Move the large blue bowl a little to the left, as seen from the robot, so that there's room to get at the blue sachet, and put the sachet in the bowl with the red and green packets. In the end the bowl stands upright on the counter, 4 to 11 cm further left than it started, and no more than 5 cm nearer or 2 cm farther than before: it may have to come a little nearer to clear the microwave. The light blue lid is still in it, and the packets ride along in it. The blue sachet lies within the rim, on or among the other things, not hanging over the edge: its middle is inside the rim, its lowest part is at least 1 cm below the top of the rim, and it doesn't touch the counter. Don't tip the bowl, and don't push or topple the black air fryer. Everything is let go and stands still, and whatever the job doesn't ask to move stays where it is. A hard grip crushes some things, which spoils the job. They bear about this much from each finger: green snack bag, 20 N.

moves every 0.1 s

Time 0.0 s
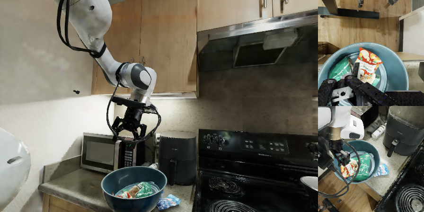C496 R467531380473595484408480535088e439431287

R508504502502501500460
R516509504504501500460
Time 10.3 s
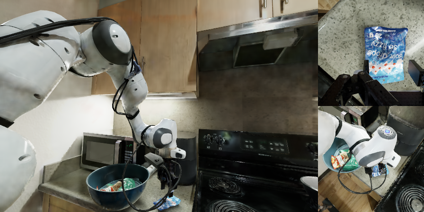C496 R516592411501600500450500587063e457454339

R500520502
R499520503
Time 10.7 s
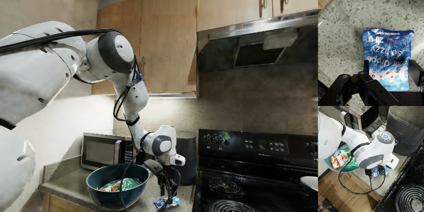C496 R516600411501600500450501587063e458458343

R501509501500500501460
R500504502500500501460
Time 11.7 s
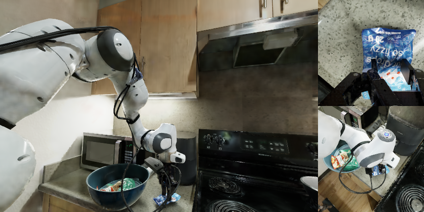C496 R516594412501600500451500587042e457456340

R501456498
R501455498
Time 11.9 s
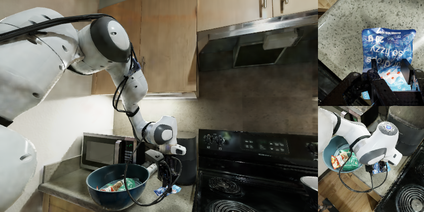C496 R517585412501600501451500587042e456451336

R501456497
R501457497
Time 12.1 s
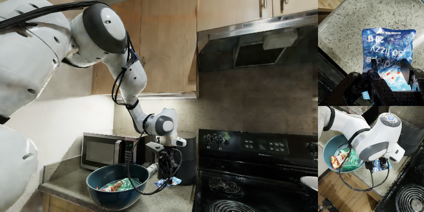C496 R517575412501600501451500587042e454448332

R501465498
R501472499
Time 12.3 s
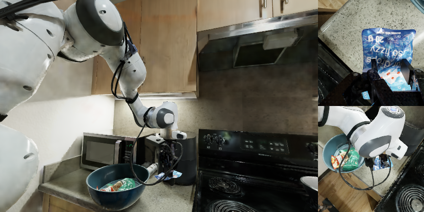C496 R517568412501600500451500587042e453445328

R500487499
R500496498
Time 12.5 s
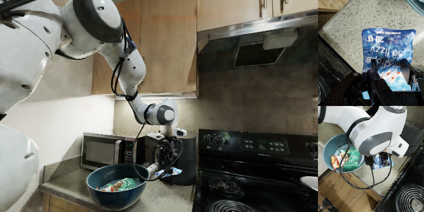C496 R517566412501600500451500587042e453444327

hold
hold
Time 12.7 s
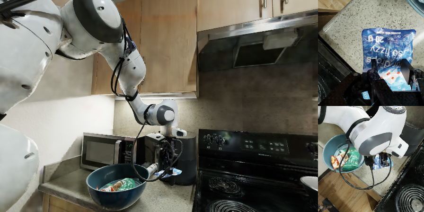C496 R517566411501600500451500587042e453444327

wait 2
R493494502
R484490503
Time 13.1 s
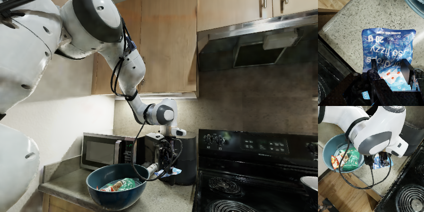C496 R515565412501600500451500587042e452444327

R472486504
R468485503
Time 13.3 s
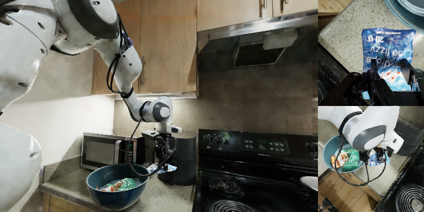C496 R509562413501600500451500587042e450442324

R471487504
R471491504
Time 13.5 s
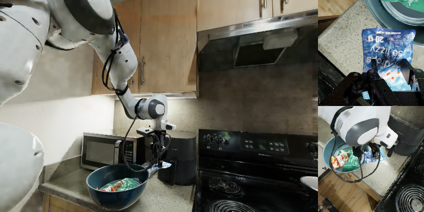C496 R503560415501600500451500587042e448441322

R469494504
R465494505
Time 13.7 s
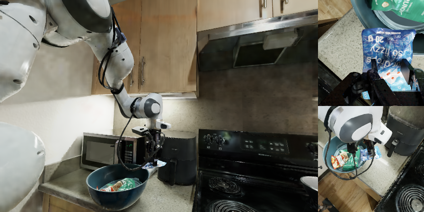C496 R496559416501600500450500587042e447440321

R478495503
R479498502
